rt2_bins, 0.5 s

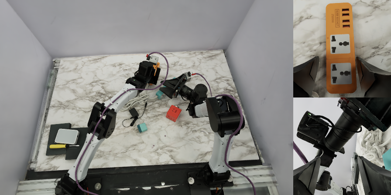R 448 -123 134, 63 78 6, 8 1 -100, 72. L 589 -67 29, 78 -34 -53, -41 -91 -2, 69. Camera -3 -21 889, 45 -1 -89, -6 -100 -1

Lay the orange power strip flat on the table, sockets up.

0 128 128 128 128 128 128 50 128 128 127 129 128 127 56
